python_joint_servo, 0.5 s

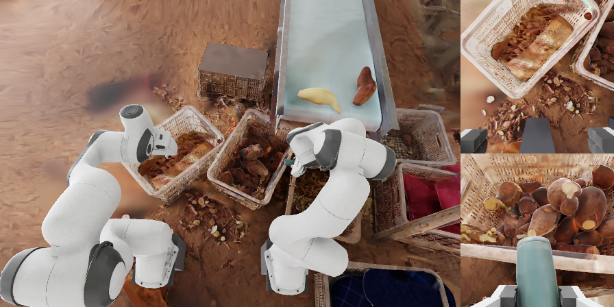R joints -27 31 16 -136 44 161 -80, 460 -357 343, 8 36 -93, 93 -35 -6, 30. L joints 1 -37 -1 -160 0 121 44, 323 284 633, -3 1 -100, 0 -100 -1, 78. Camera -124 -35 1535, 46 1 -89, 4 -100 1
right.servo_j([-0.478, 0.543, 0.277, -2.381, 0.775, 2.805, -1.398])
right.gripper.move(0.030)
left.servo_j([0.010, -0.649, -0.020, -2.793, 0.002, 2.111, 0.776])
left.gripper.move(0.078)

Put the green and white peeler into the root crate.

right.servo_j([-0.266, 0.498, 0.258, -2.463, 0.698, 2.935, -1.245])
right.gripper.move(0.000)
